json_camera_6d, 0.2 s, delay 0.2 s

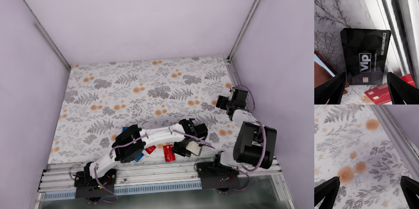R 407 -16 960, 22 -23 95, 96 24 -16, 91. L 125 228 897, 1 50 86, -37 80 -46, 64. Camera 912, -2 -49 -87
{"right": {"position": [0.407, -0.016, 0.960], "rotation": [0.189, -0.943, -0.275, 0.958, 0.239, -0.161], "gripper": 0.091}, "left": {"position": [0.125, 0.228, 0.897], "rotation": [0.928, 0.318, -0.194, -0.372, 0.804, -0.464], "gripper": 0.064}}

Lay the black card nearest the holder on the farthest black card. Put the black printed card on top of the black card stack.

{"right": {"position": [0.407, -0.016, 0.960], "rotation": [0.189, -0.942, -0.276, 0.958, 0.239, -0.161], "gripper": 0.093}, "left": {"position": [0.125, 0.217, 0.878], "rotation": [0.929, 0.317, -0.194, -0.371, 0.804, -0.465], "gripper": 0.064}}
